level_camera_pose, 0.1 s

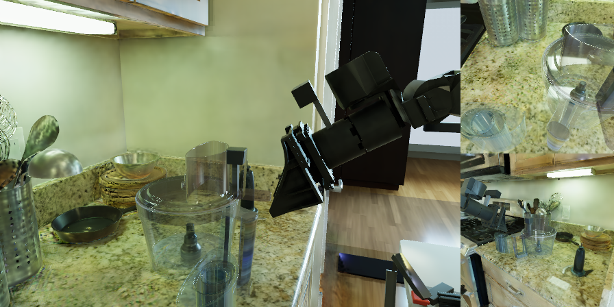R 76 197 492, -84 50 19, 22 -1 98, 59. Camera 378, 0 24 97, 100 0 0
R519549373416550519522499598059

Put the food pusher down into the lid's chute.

R518548365413542525528501596059
